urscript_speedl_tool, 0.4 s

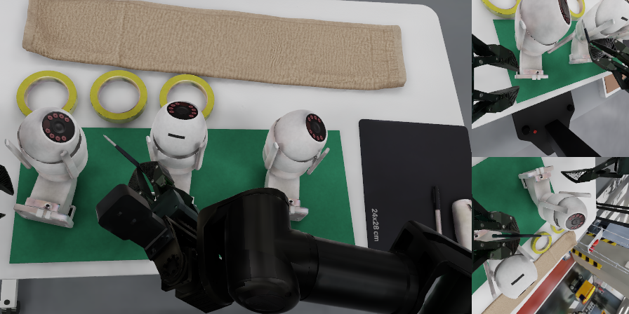R -47 725 244, -33 60 73, 67 -40 63, 7. L -258 756 194, 50 86 -12, -20 -2 -98, 33. Camera 851, 13 93 35, 99 -14 0

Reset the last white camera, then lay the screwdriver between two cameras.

speedl(in_tool([-0.010, -0.010, 0.031, -0.11, 0.06, -0.34]), a=5) # right
rq_move(255) # right
speedl(in_tool([-0.020, -0.006, -0.009, 0.01, 0.02, 0.01]), a=5) # left
rq_move(166) # left
